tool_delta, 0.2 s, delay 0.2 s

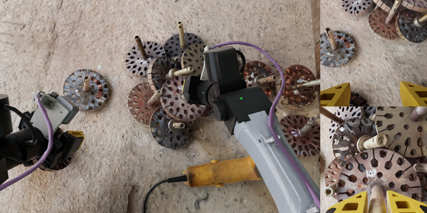R 89 626 254, -27 84 48, 95 32 -2, 16. L -199 548 128, 40 78 48, 77 -1 -63, 48. Camera 788, 0 95 31, 100 0 0

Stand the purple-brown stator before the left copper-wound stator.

R495511482497493500484 L500500500500500500499
